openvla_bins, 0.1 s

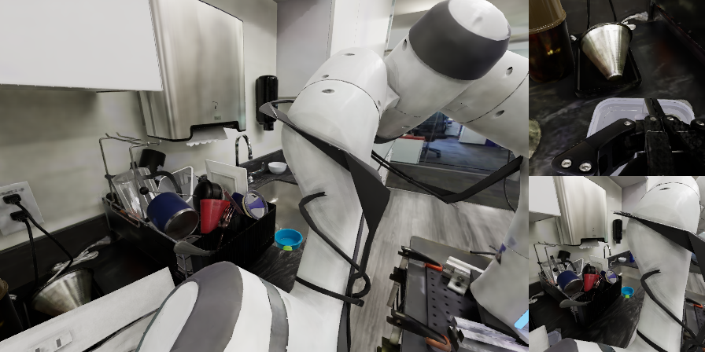R -239 242 328, -66 16 73, 71 -16 68, 0. Camera 441, 0 -94 -34

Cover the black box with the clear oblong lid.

125 128 128 127 129 128 1
